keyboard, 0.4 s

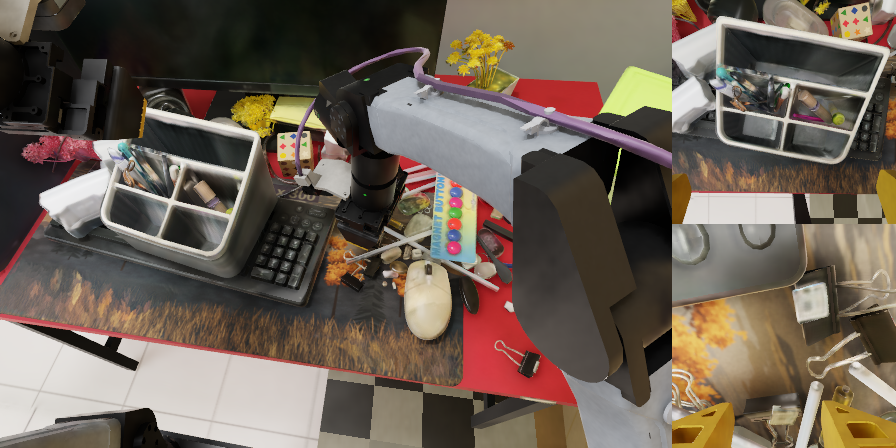R 16 511 311, -4 100 3, 44 -1 90, 40. L -256 246 275, 5 89 45, 99 1 -13, 93. Camera 542, -6 85 52, 100 7 0

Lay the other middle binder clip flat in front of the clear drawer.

R> w1 x15
